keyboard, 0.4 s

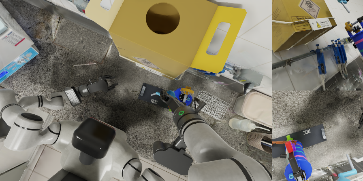R 111 504 34, -4 92 40, -83 -25 50, 38. L -112 765 133, 95 -14 28, 31 44 -84, 32. Camera 933, 0 99 11, 100 0 0

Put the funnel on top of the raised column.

R> d29 r33 s15 i2 q4 l4 x38
